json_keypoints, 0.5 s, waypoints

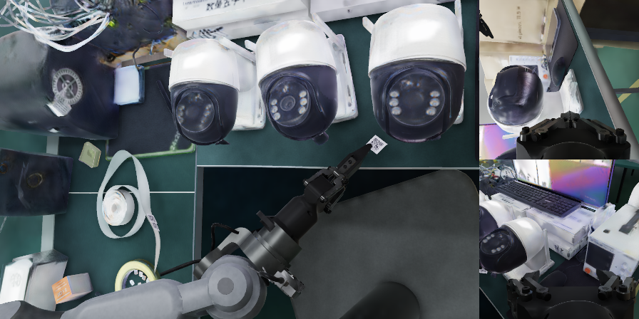R 292 -448 190, 74 31 -60, 38 -92 -1, 89. L 312 -174 50, 47 -81 -34, -18 30 -94, 0. Camera 209 -290 693, 22 44 -87, -27 -83 -49
{"right": {"points": [203.3, -485.5, 261.1, 271.2, -397.6, 190.0, 313.1, -498.7, 189.3]}, "left": {"points": [255.8, -76.6, 90.9, 310.6, -171.1, 40.1, 314.2, -177.1, 59.2]}}

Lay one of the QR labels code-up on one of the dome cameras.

{"left": {"points": [269.1, -112.6, 83.0, 323.8, -207.7, 33.4, 327.3, -213.4, 52.2]}}
